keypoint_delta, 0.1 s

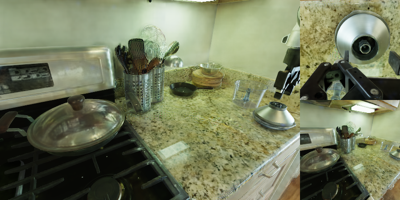R 492 238 513, 0 100 0, -88 0 -48, 67. Camera 366, 0 45 89, 100 0 0

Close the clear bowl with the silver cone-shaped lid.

R500521502510499503493500496
